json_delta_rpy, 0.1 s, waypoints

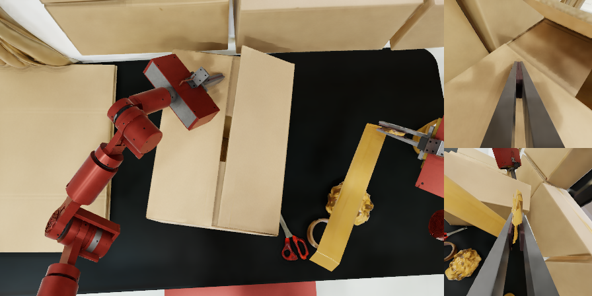R 479 -271 399, 50 70 -51, 86 -30 43, 6. L 646 54 263, 44 -60 -67, -81 -58 -1, 0. Camera 285 60 1221, 20 -1 -98, -4 -100 0

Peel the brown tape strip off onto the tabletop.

{"right": {"position": {"x": -5.5, "y": -11.4, "z": -2.0}, "rotation": {"roll": -0.2, "pitch": 0.6, "yaw": -1.3}, "grip": 0.00}, "left": {"position": {"x": 1.3, "y": -0.8, "z": 3.1}, "rotation": {"roll": 0.4, "pitch": 0.0, "yaw": -0.4}}}
